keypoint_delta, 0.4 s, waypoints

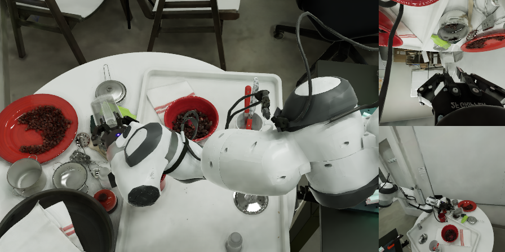R -218 975 651, -36 38 85, -92 0 -39, 27. Camera 1132, 0 84 54, 100 0 0

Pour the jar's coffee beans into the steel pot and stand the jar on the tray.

R499499498476499490525499510
